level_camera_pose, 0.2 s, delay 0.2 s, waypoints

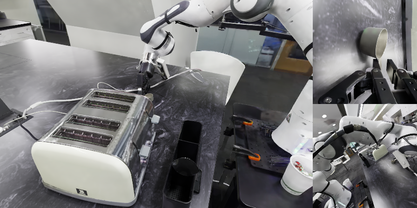R -60 438 702, -17 57 -81, -28 -81 -51, 18. Camera 464, 2 57 82, 100 -4 0
R485610426483557419472419449018

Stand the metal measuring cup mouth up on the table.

R485610425483557419472419449018
